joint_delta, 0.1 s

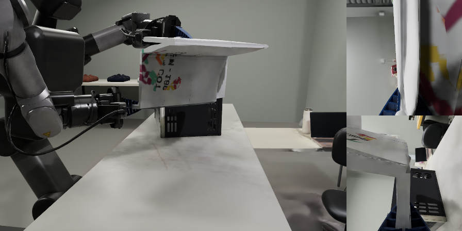R joints 85 -145 -39 -136 -106 -70 -43, 372 -81 195, 73 69 -2, 8 -11 -99, 2. L joints 68 164 95 -107 -159 -28 -93, 528 -114 389, 67 -72 -18, -12 13 -98, 11. Camera 590 -854 337, -14 97 -21, 99 15 0

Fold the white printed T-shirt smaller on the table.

R534489474505503493546498 L513525482509497496501489
